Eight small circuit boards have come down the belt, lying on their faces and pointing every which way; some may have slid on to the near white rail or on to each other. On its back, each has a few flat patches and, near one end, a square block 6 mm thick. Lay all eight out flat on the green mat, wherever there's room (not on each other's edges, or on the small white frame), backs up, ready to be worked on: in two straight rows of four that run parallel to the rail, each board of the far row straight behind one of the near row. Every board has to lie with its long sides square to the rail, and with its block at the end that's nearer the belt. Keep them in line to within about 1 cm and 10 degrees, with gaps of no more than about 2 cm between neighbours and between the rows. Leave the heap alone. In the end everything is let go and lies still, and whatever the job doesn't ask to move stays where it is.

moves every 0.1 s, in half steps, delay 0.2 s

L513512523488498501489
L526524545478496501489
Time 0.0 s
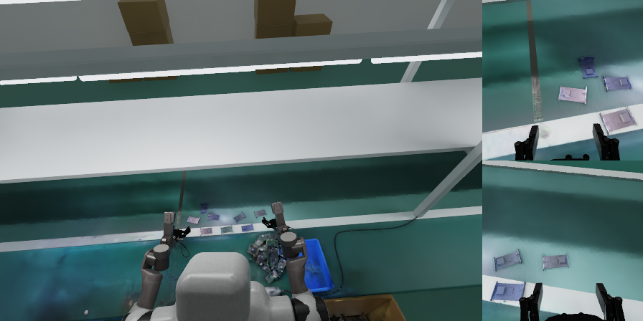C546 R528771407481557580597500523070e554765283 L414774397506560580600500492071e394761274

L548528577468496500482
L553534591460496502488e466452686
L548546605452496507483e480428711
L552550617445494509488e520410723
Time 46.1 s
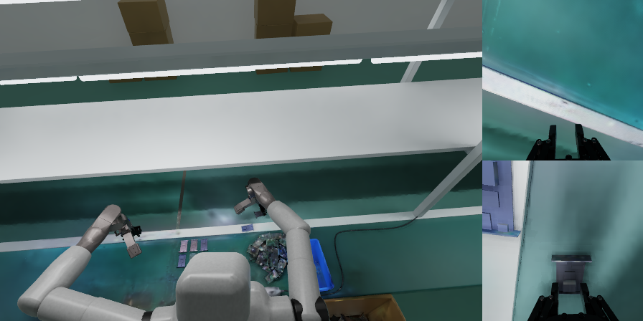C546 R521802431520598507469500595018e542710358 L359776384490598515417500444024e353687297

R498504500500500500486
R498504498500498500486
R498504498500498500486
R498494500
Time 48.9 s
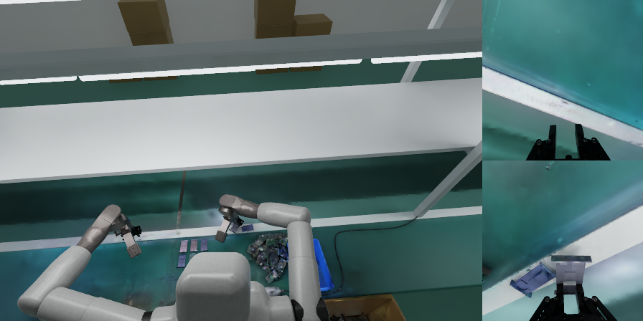C546 R478792405508598520408500539015e540695360 L359776384490598515417500444024e353687297

R399508434500444500490
R421516448500456500490
R434526456500464500490
R465536474500480498490
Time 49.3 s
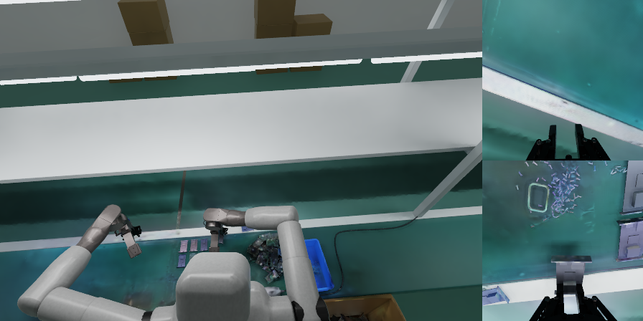C546 R458793392499597523400499501015e530695360 L359776384490598515417500444024e353687297

R489538487498494498490
R500528496
R502516498e506524498
R500506498500500500514e508520500
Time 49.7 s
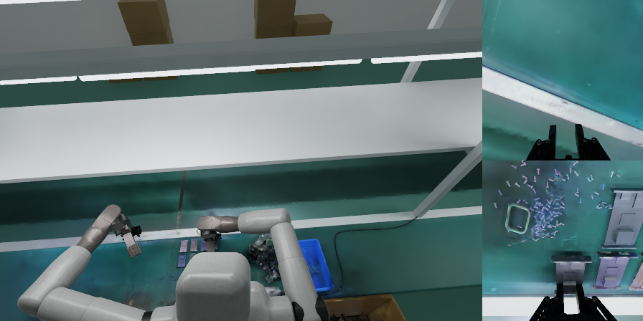C546 R454800389498597522400500493015e525698359 L359776384490598515417500444024e353687297

R500504496498500502510
R500500500500500500508
R502502500
hold
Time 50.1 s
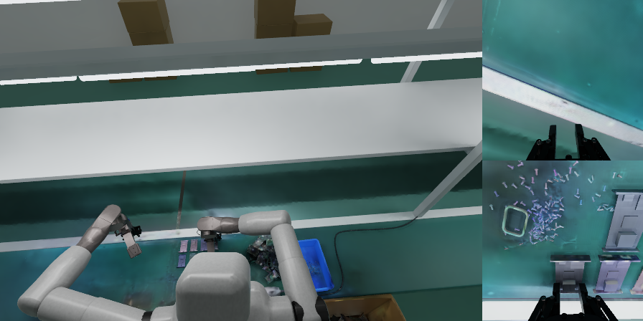C546 R453800389498597523400500492024e526700359 L359776384490598515417500444024e353687297

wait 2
R508468500498494500500
R514436503498486500500
R533436522502456502500
R552458531502428502500
R576482534502420500500
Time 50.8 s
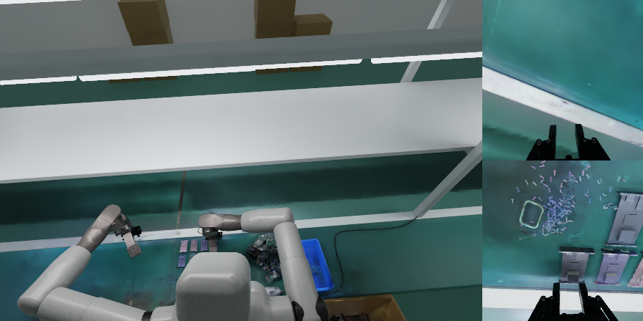C546 R456792390494598521403499476024e532696360 L359776384490598515417500444024e353687297

R574490532502420500500e584492497
R575494528500420498500e574502494
R569496526498422500500
R573496526498418500500
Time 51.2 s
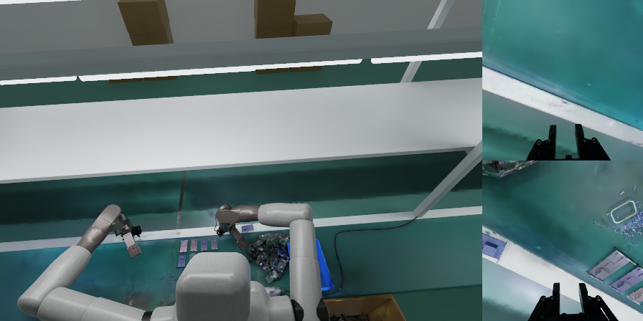C546 R470790396483597515434500425024e546690360 L359776384490598515417500444024e353687297

R586496531500410498500e519442491
R596496533500406496500e510444493
R608498532500404492500e508460494
R603500530501424490500
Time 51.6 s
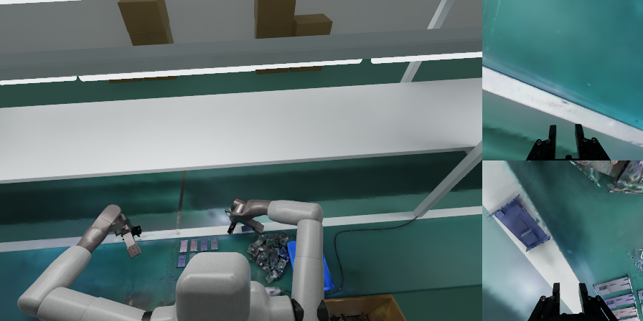C546 R478790400474596505478499402024e551687359 L359776384490598515417500444024e353687297

R581502529500452492500
R531500514500478498500e510512499
R510500509e510512501
R496498498
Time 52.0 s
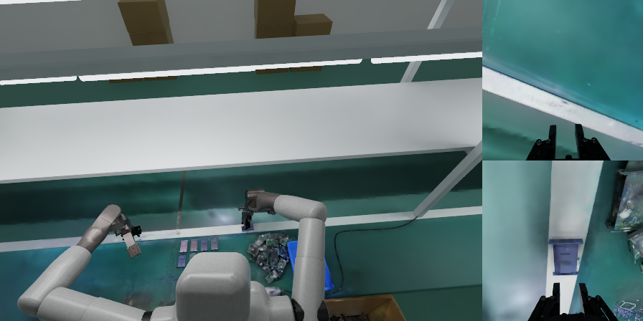C546 R494790405479598496519500402024e553683358 L359776384490598515417500444024e353687297

hold
hold
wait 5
R500520498
R498540496
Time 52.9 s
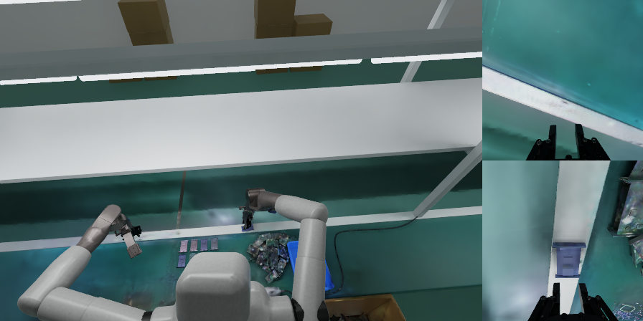C546 R493790405478597496518500402024e553685358 L359776384490598515417500444024e353687297

R500544496
R500538496
R502524500e504526502
R502516500e506520500
